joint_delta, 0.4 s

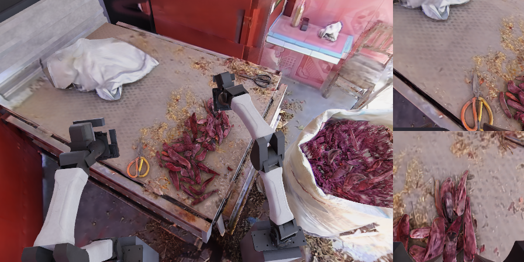R joints 16 137 136 -53 10 12, 553 -177 136, 62 0 -79, 0 -100 0, 45. L joints 0 73 71 -41 1 -1, 337 306 215, 72 -1 -69, 0 -100 2, 73. Camera -127 -5 971, 57 -4 -82, -10 -99 -3

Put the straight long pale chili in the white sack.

R535582529549504519501
